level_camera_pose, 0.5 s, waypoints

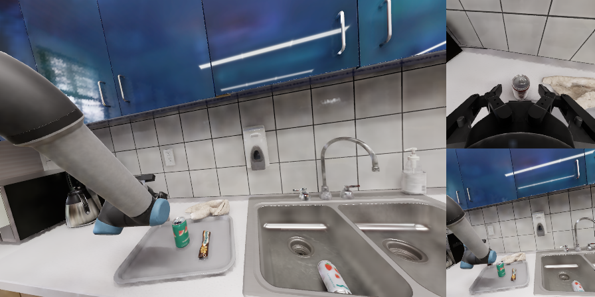R -384 293 686, -2 65 76, 100 0 2, 85. Camera 429, -2 11 99, 99 14 0
R404573422498565576600500502085

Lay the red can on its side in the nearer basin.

R404588431498564577600500502085
